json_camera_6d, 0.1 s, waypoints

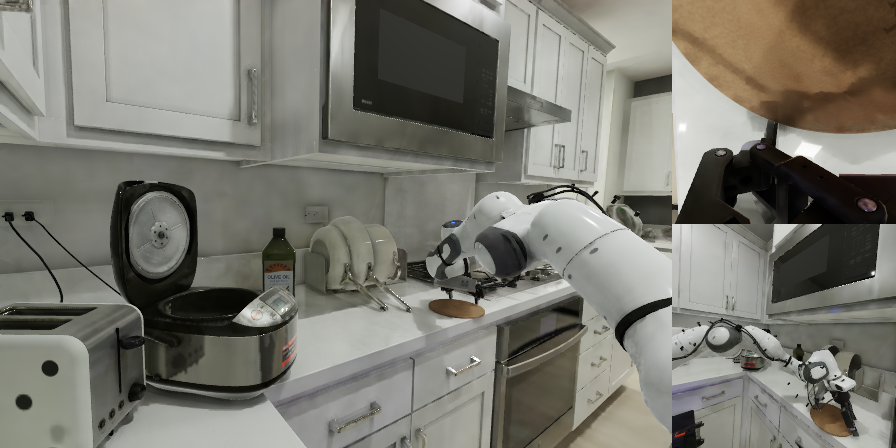R 475 288 1227, 27 85 45, -80 -5 59, 86. Camera 385, 2 -100 -8
{"arm": {"position": [0.475, 0.288, 1.227], "rotation": [-0.528, 0.522, -0.669, -0.804, -0.053, 0.593], "gripper": 0.086}}

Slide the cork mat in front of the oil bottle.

{"arm": {"position": [0.452, 0.291, 1.185], "rotation": [-0.540, 0.496, -0.680, -0.801, -0.054, 0.597], "gripper": 0.087}}
